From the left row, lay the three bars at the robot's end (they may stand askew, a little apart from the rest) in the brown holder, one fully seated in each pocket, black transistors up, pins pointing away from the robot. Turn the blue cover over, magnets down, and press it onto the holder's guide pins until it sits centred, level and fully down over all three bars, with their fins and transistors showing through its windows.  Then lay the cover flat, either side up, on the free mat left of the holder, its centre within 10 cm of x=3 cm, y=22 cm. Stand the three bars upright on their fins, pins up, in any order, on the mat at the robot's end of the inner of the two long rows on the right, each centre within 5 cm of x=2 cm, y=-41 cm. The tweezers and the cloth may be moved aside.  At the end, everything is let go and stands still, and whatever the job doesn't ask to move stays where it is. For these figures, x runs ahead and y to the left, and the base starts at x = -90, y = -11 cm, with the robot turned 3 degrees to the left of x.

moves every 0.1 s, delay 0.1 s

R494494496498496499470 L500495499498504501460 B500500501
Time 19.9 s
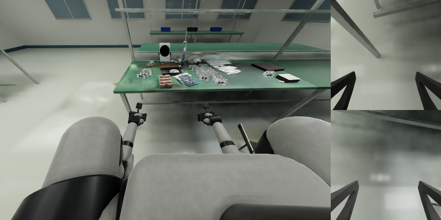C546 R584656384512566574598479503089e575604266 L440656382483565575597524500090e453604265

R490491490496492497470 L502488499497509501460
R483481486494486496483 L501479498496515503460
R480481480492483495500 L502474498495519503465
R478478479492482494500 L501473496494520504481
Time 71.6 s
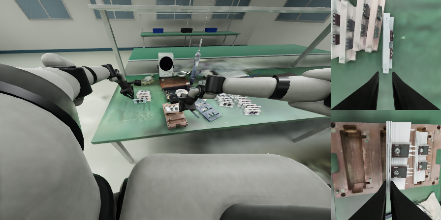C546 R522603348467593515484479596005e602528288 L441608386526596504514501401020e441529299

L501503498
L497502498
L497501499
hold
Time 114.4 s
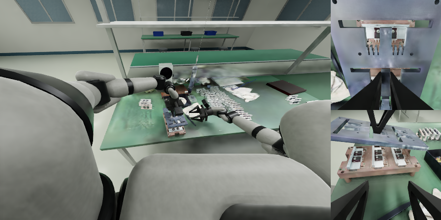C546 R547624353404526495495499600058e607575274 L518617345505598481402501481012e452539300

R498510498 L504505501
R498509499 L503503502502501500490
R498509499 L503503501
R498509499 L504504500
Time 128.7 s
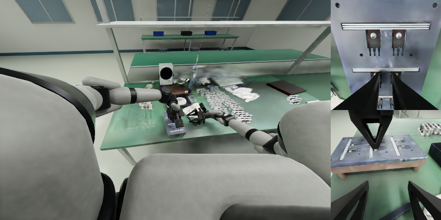C546 R545631353404526495495500600059e603579275 L519631344500600499402500483018e452542299

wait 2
L499500501500500501495
L499501501500500500495
L499501501
L499501501
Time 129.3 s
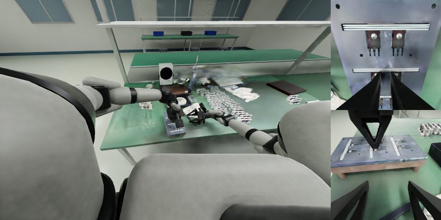C546 R545631353404526495495500600059e603579275 L520631343499600499401499483014e452542299

L499501502500499500486
L499501502500499500486
L499501501500500500489
L499501501500500500489
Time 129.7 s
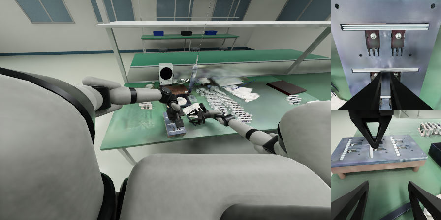C546 R545631353404526495495500600059e603579275 L519631343499600499402499483012e452542299

L499501502500500500489
L499501502
L499501502
L499501502
L499501502
L499501502
L499501502
L499501502
L499501502
R504487500500500500465 L499499502
R509474500500500500465 L500497503
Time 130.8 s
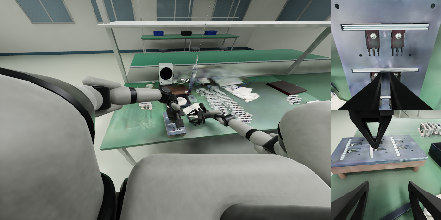C546 R546630353404526495495500600052e604578275 L519631343499600499401499483012e452542300

R515466502497500495478 L500494503
R518464504494501490500 L500492503
R514470505496500491500 L500491504
R513477505494501489500 L491484505
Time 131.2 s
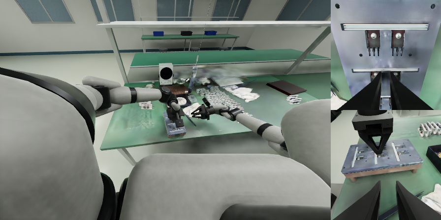C546 R551618353406534493495506600023e611567274 L519630343499600498402499482012e451541299

R511482502490501486500 L482476506
R510483501490500485500 L469481508
R512480507492501485500 L458492509
R508485505494500489500 L465499506
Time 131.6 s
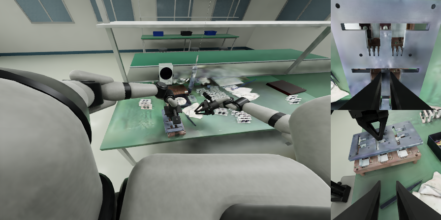C546 R555614354413547490499520598023e615558275 L513624344500600498401500484012e448537297

R505488500493499489500 L467499506
R506490499491500487500 L465498506
R504489501493500490500 L468498507
R505485504495500490500 L463498508502498501490
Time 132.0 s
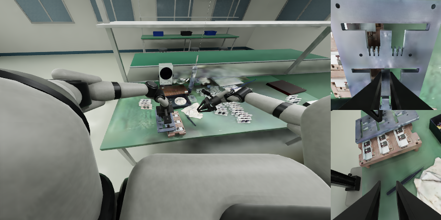C546 R559611354422561484505532595023e614550278 L500625345500600497401500483012e441535293

R506487503492500488500 L462498508
R504490502493499490500 L466497508
R504487504494500490500 L464497509
R507489501491501487500 L463497508
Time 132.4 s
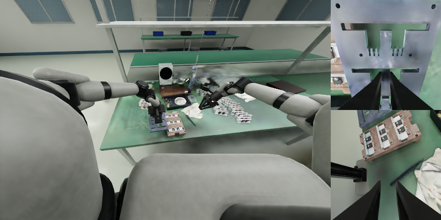C546 R561608355432570477510540591023e612545281 L489625346501600497401500483012e437533290

R506490502493500490500 L467498508
R504487504494500490500 L463499507
R507489502492500488500 L463499506
R505489502493500490500 L467499505
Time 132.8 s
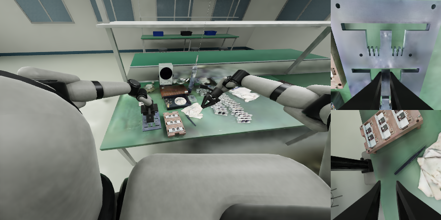C546 R564606354442576470517548586023e609540285 L479625347501600498401501483012e435532288

R504487504494500490500e482477514 L467507506
R505489502492501489500e479475515 L473513504502500501490
R504486504494501490500 L475515503
R501485506497500492500 L484515501
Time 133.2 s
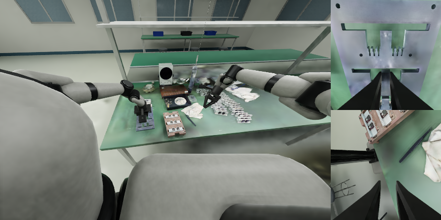C546 R567604354453579461525554580023e603534290 L468628349500600500401500483012e433533286

R502490503496500493500 L490513503
R503495501496500494500e482483509 L496511503
R502494501497500496500 L498509503
R499490504499499497500 L499507503
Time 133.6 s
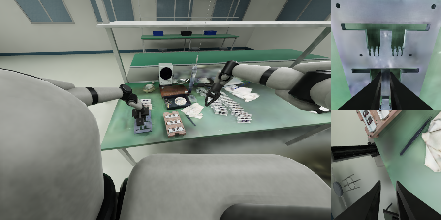C546 R569602355461581456531556576023e597529294 L464634348499600499402499483012e432536287

R498491504499499497500 L498506504
R499494501 L497506504
R499493501499500498500 L498506504
R500493501498500497500e484488504 L498505504
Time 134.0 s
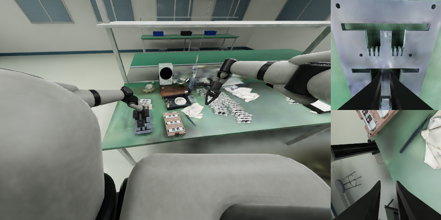C546 R570600355464582455533556576023e592525295 L465637348500600499401499483012e433538287

R500495502 L498502504
R496494503 L497500504
R496495502 L497498505
R499496501 L497498504
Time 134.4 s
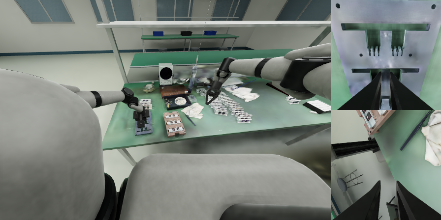C546 R570600355466582453535557575023e588523297 L465638348500600499401499483012e433539288

R499496500 L497498503
R499497501 L498498503
R500498500 L498498503
L498499502
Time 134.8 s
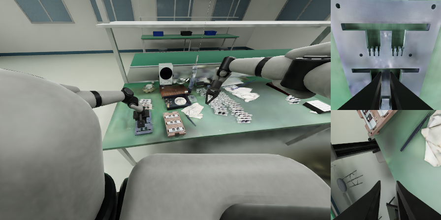C546 R570599356466582454534557575023e588522297 L465638348499600499401499483012e433539288

L499499501
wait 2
L500502500
L500505500
L500505500
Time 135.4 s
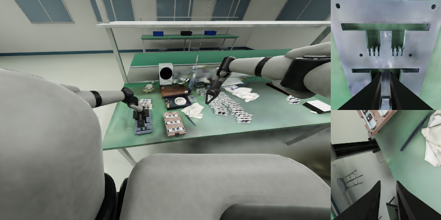C546 R570599356466582454534557575023e588522297 L464639349499600500402499483012e433540288

L501506499499500500490
L502507499
L502505499
L500500500
